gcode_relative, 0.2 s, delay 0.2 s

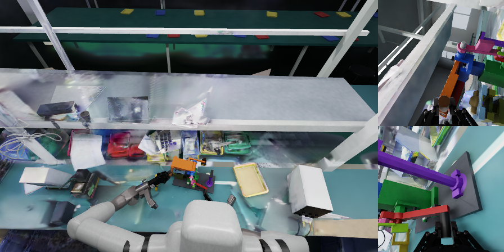R 335 -51 34, 86 40 -32, -9 -50 -86, 17. L 392 167 207, 42 -87 27, -8 -33 -94, 16. Camera -52 57 1192, 63 0 -77, 2 -100 1

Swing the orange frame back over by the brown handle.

T1 G91 G1 X-0.9 Y-2.1 Z-0.9 A-0.2 B0.2 C-0.3 S0.0
T2 G91 G1 X-3.2 Y-15.5 Z29.7 A0.0 B0.0 C0.0 S0.0
